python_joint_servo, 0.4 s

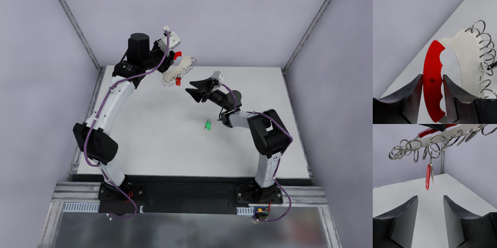R joints 24 112 58 77 -39 16, 415 5 246, 39 87 31, 91 -41 -2, 39. L joints -21 101 108 -26 19 25, 478 92 348, 73 -60 -33, -69 -66 -31, 29. Camera -165 4 955, 48 2 -88, 2 -100 -1
right.servo_j([0.417, 1.947, 1.014, 1.342, -0.675, 0.284])
right.gripper.move(0.039)
left.servo_j([-0.358, 1.767, 1.877, -0.454, 0.334, 0.443])
left.gripper.move(0.029)

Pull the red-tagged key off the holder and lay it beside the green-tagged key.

right.servo_j([0.424, 1.937, 1.029, 1.338, -0.691, 0.299])
right.gripper.move(0.040)
left.gripper.move(0.000)
